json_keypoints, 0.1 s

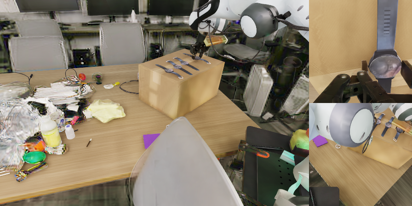R 562 -624 280, 23 -19 -95, 58 82 -2, 47. Camera 309 544 700, 35 -76 -55, -90 -43 3
{"arm": {"points": [534.2, -601.0, 394.3, 542.7, -651.7, 280.7, 581.6, -596.6, 279.1]}}

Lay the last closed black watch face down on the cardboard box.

{"arm": {"points": [543.1, -602.7, 373.0, 567.3, -635.6, 259.4, 582.9, -613.1, 259.5]}}
